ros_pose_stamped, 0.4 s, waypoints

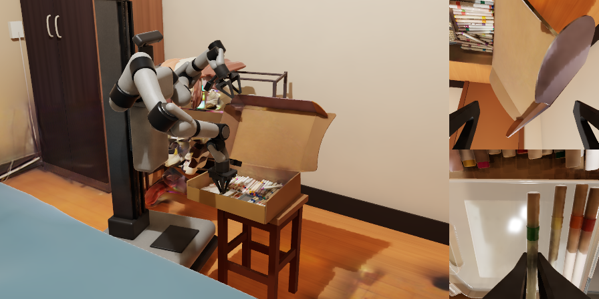R 326 -65 36, 0 3 -100, 96 -28 -1, 9. L 279 236 358, 57 -3 -82, 4 100 -1, 89. Camera 894 -1666 829, -31 89 -34, 94 33 0
right_pose: {position: {x: 0.3265, y: -0.0654, z: 0.0360}, orientation: {x: -0.800, y: -0.600, z: -0.010, w: 0.011}}
right_gripper: {position: 0.0094}
left_pose: {position: {x: 0.2789, y: 0.2356, z: 0.3583}, orientation: {x: 0.017, y: 0.954, z: -0.008, w: 0.299}}
left_gripper: {position: 0.0893}

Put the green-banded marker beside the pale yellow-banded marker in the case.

right_pose: {position: {x: 0.3302, y: -0.0641, z: 0.0275}, orientation: {x: -0.801, y: -0.599, z: -0.012, w: 0.012}}
right_gripper: {position: 0.0026}
